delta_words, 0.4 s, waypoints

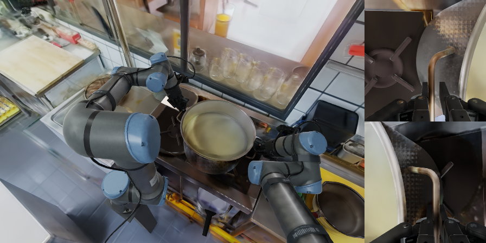R 339 815 428, -26 89 37, 76 43 -49, 9. L 4 806 654, 35 91 -22, 76 -42 -50, 16. Camera 1006, 0 81 59, 100 0 0

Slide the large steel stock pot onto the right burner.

R right 6 up 1 near 2 tipaway 0 close 9 L right 5 near 4 tipaway 0 close 1
